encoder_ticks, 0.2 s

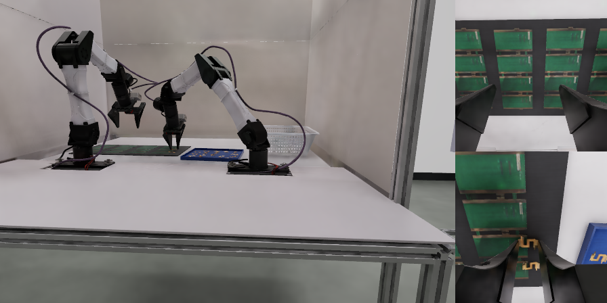R joints 54 130 106 -52 21 54, 302 64 25, 41 -2 -91, -3 -100 1, 27. L joints -3 83 63 -38 -1 -1, 334 289 118, 52 -1 -86, -2 -100 0, 94. Camera -890 -273 226, 98 8 -18, 8 -100 0
2665,3526,3249,1460,2286,2657,27,2011,2990,2759,1612,2036,2031,94

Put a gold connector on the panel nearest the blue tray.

2665,3526,3249,1460,2286,2657,23,2011,2990,2759,1612,2036,2031,95
